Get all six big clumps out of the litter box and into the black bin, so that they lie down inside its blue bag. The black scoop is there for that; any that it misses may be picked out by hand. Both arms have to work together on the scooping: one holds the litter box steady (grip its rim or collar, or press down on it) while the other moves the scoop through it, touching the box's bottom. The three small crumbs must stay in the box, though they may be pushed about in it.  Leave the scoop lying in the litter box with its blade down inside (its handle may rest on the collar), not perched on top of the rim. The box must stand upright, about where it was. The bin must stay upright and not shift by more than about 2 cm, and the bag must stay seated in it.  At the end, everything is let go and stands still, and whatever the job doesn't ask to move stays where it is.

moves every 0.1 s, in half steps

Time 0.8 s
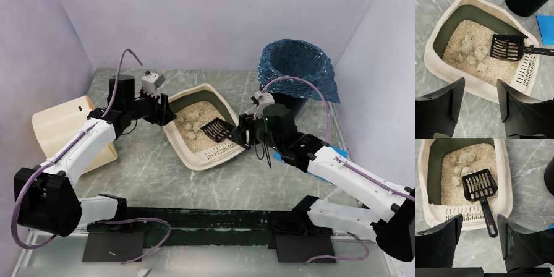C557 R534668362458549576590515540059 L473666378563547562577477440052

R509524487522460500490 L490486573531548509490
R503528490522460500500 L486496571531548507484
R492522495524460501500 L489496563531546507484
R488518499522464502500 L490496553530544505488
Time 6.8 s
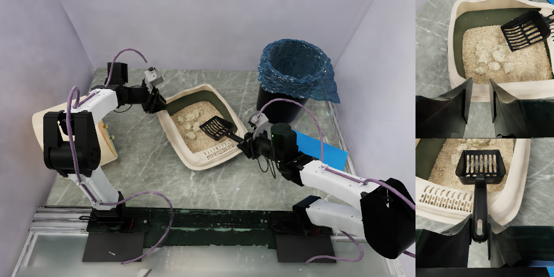C557 R534686362439541567575504566022 L467677397583541538542499409026

R487422495476506477490 L494538503
R494446485461510466490 L492548495
R488466479448510456490 L491552489
R492478479445512454490 L492554483
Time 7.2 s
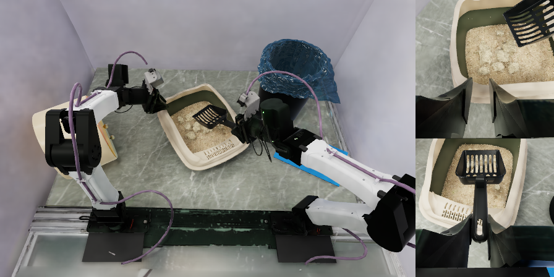C557 R527669364443551564575501566022 L467679398583541539542501409026

R511506477452514461490 L494546481
R517516476454514461490 L494542481
R519516476458514463490 L494540479
R508500483461512468490 L494542477
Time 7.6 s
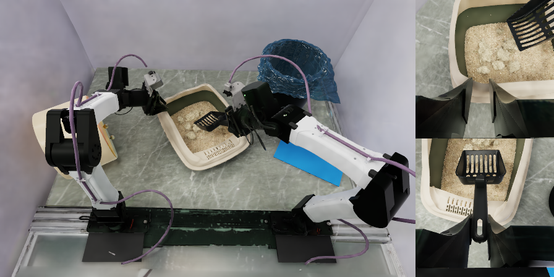C557 R524667364455570555577500564022 L467681398583540539542501409026

R508498485468512477490 L494542477
R512504481472512479490 L494542477494500501500
R514508481474512479490 L494542477494500503500
R510504485474510481490 L494542477492500503500
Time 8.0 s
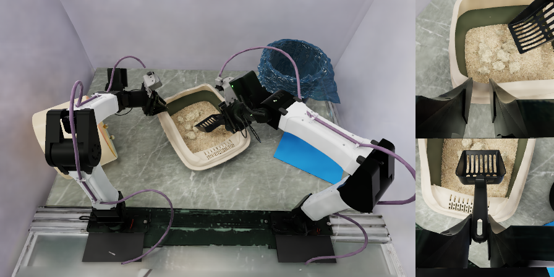C557 R522666365462578549578499562022 L467681398584538539541502409026

R505500488476510481490 L494542477491498505500
R507500489476510481490 L494542477491498505500
R507500489478508482490 L494542477491498505500
R512502485479508486490 L494542477489498505500
